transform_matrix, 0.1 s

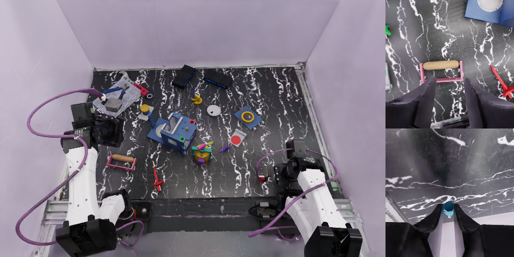R 130 -365 39, 19 -11 -97, 98 4 19, 13. L 228 316 204, 61 -17 -77, -27 -96 0, 35. Camera -178 29 962, 50 1 -87, -1 -100 -1
right matrix: -0.021 0.981 0.193 0.130 0.993 0.043 -0.112 -0.365 -0.118 0.190 -0.975 0.039; gripper: 0.013
left matrix: 0.742 -0.267 0.615 0.228 -0.206 -0.964 -0.169 0.316 0.637 -0.001 -0.770 0.204; gripper: 0.035

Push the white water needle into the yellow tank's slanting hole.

right matrix: -0.028 0.977 0.209 0.134 0.992 0.052 -0.111 -0.365 -0.119 0.204 -0.972 0.048; gripper: 0.000
left matrix: 0.742 -0.267 0.615 0.228 -0.206 -0.964 -0.169 0.316 0.638 -0.001 -0.770 0.204
